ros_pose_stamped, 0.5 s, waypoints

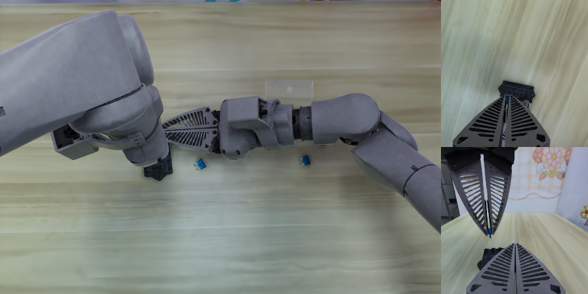R 275 -72 47, 20 94 -28, 98 -21 1, 0. L 229 -50 90, 0 0 -100, 99 15 0, 4. Base. Camera 35 -121 786, 25 -7 -96, -19 -98 2
right_pose: {position: {x: 0.2754, y: -0.0716, z: 0.0471}, orientation: {x: -0.619, y: -0.508, z: -0.469, w: 0.373}}
right_gripper: {position: 0.0000}
left_pose: {position: {x: 0.2295, y: -0.0502, z: 0.0902}, orientation: {x: 0.651, y: 0.759, z: 0.002, w: 0.000}}
left_gripper: {position: 0.0039}
base: {forward: 0.0000, left: 0.0000, turn_left: 0.000}

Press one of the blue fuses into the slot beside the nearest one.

right_pose: {position: {x: 0.2748, y: -0.0711, z: 0.0417}, orientation: {x: -0.621, y: -0.505, z: -0.468, w: 0.375}}
left_pose: {position: {x: 0.2283, y: -0.0515, z: 0.0611}, orientation: {x: 0.727, y: 0.687, z: 0.001, w: 0.001}}
left_gripper: {position: 0.0014}
base: {forward: -0.0002, left: -0.0002, turn_left: -0.001}
